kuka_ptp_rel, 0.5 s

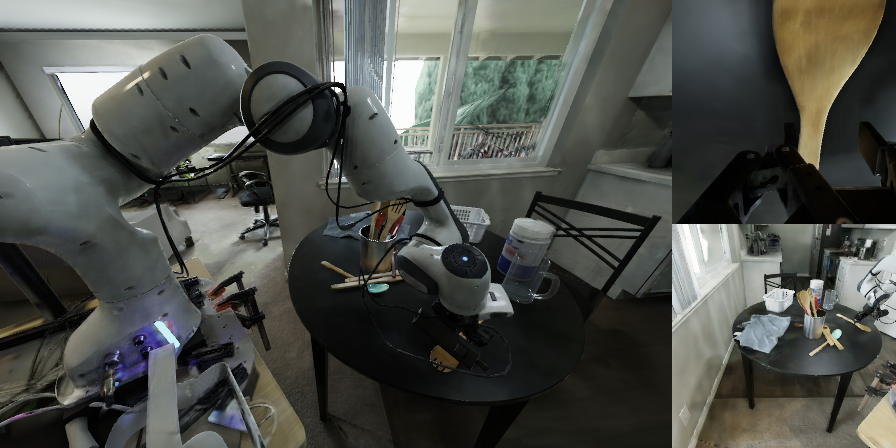R joints -32 61 -3 -90 64 163 -87, 576 -419 34, 41 -2 -91, 9 100 2, 49. Camera 72 -497 579, 59 67 -46, 74 -67 -3

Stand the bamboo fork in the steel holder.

PTP_REL {A1 -0.16, A2 1.54, A3 0.20, A4 1.38, A5 -0.10, A6 0.10, A7 -0.40}
GRIP(48.4)
